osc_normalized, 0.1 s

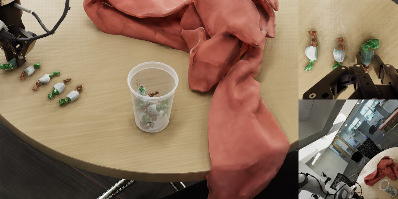R 416 362 15, 0 -1 -100, -53 85 -1, 25. Camera 295 -461 768, 32 58 -75, 88 -47 1

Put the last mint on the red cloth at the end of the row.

[0.002, -0.003, 0.017, -0.007, 0.001, -0.003, 0.31]
